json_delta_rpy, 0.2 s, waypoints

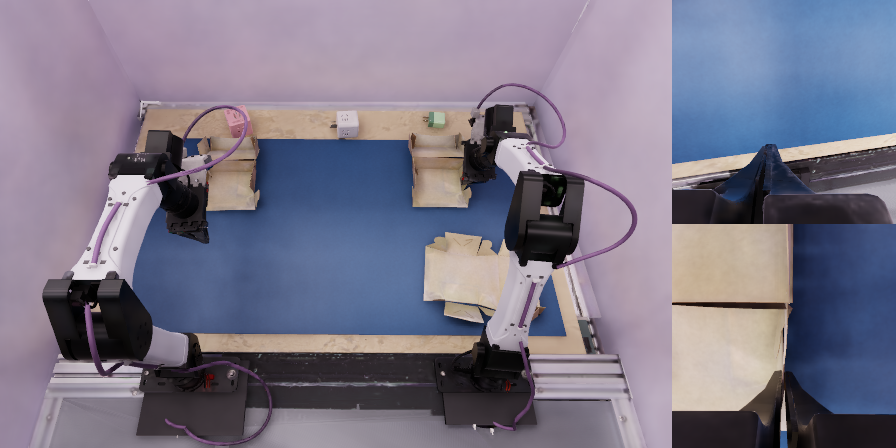R 478 -329 40, 47 7 -88, -1 -100 -8, 2. L 251 275 159, 20 -17 -97, -1 -99 17, 0. Camera -163 6 959, 48 0 -88, 0 -100 0

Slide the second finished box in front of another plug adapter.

{"right": {"position": {"x": 11.3, "y": -12.8, "z": 0.8}, "rotation": {"roll": -0.2, "pitch": -0.4, "yaw": 1.1}, "grip": 0.00}}
